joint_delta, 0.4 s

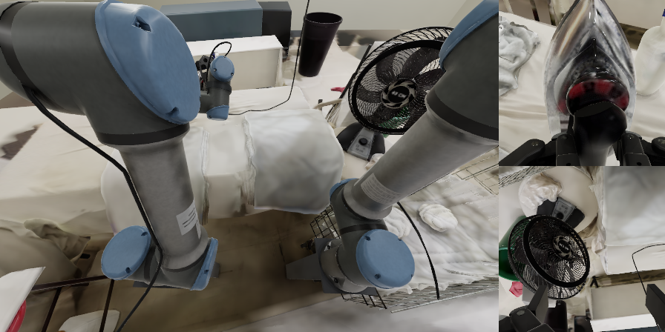R joints 1 -93 28 -23 -62 88, 261 -538 721, 47 3 -88, -3 100 2, 87. L joints -96 -113 -106 -8 118 -29, 695 231 202, 63 41 -66, 56 -83 1, 31. Camera -49 3 660, 57 3 -82, 3 -100 -1

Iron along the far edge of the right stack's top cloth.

R500500500500500500501 L489553602224498394470
